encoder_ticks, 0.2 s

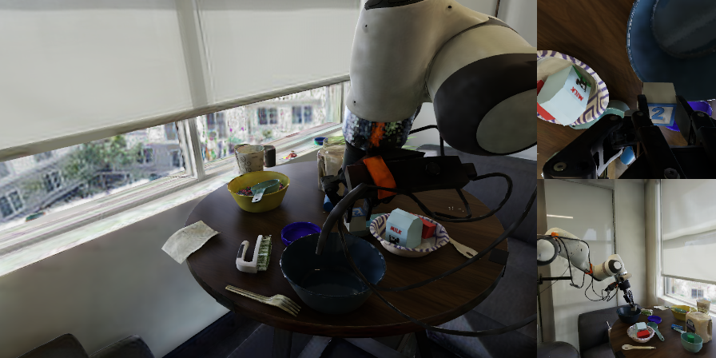R joints 20 0 5 -116 -23 122 77, 561 184 129, 27 -23 -94, 63 77 -1, 30. Camera 298 622 412, 69 -62 -38, -69 -72 -8
2277,2047,2103,732,1783,3430,2919,30

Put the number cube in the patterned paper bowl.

2247,1846,2024,506,1845,3542,2600,0
